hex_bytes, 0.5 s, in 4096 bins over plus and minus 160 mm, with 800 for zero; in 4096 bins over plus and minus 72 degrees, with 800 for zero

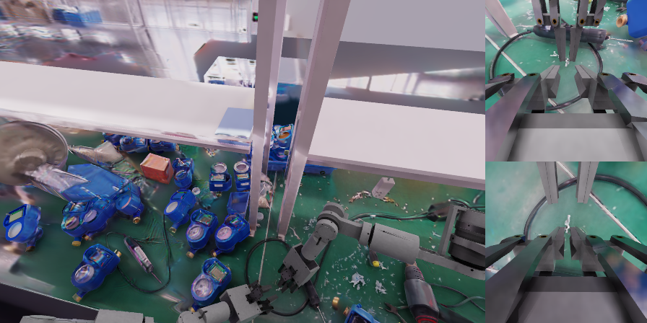R 153 910 275, -23 97 -12, -47 0 88, 8. L 102 898 247, 67 65 37, 49 0 -87, 24. Base. Camera 954, 0 71 71, 100 -1 0

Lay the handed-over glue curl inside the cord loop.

7D08098007FE7FD807EF67FC7F085B7F67FF810A9B800800800
